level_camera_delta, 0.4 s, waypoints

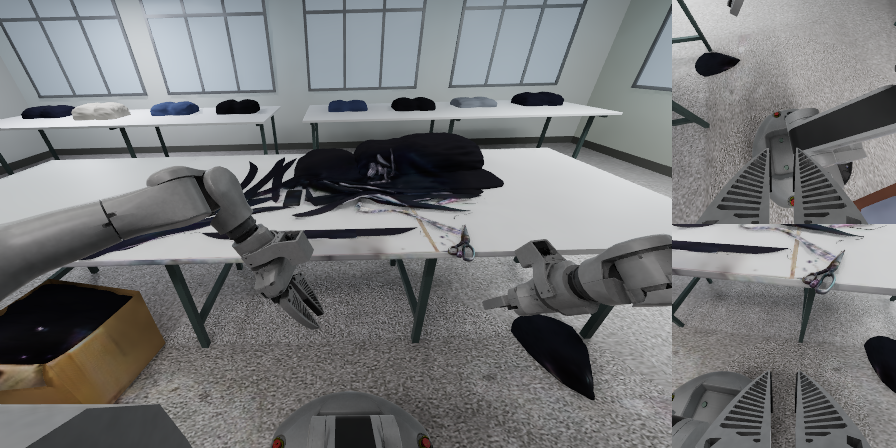R 375 518 462, -9 82 57, 99 0 16, 31. L -56 485 404, 49 87 -10, -19 0 -98, 30. Base. Camera 593, -1 52 85, 100 2 0

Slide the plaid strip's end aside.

R500500500500500500501 L501500501500500500499 B519506504
